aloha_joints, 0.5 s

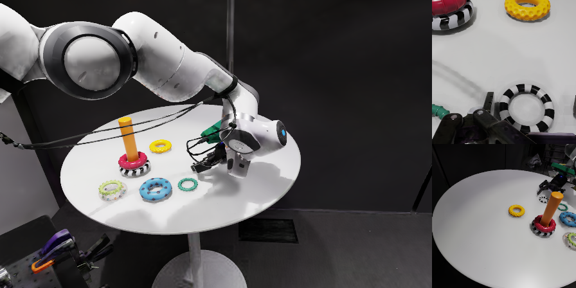R joints -4 57 -7 -78 57 99 42, 650 92 14, -16 81 -57, 98 20 -1, 88. Camera 170 -488 518, 60 62 -50, 71 -70 -1
[-0.072, 0.986, -0.118, -1.370, 0.995, 1.726, 0.733, 1.00]

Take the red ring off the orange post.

[-0.002, 0.768, -0.171, -1.640, 1.024, 1.785, 1.028, 1.00]
